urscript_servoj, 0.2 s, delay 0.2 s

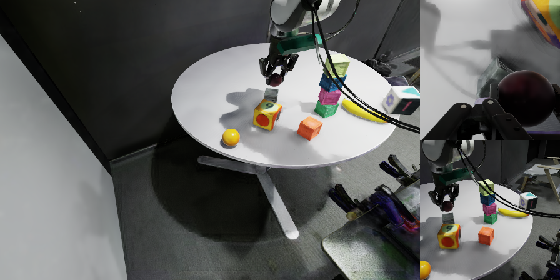R joints 3 38 1 -96 0 136 13, 684 52 126, 2 2 -100, 16 99 2, 53. Camera 142 540 540, 66 -24 -71, -42 -90 -9
servoj([0.0557, 0.6595, 0.0192, -1.6815, 0.0044, 2.3695, 0.2300])
rq_move(103)

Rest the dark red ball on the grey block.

servoj([0.0085, 0.8310, 0.0476, -1.4734, -0.0449, 2.3106, 0.0003])
rq_move(220)
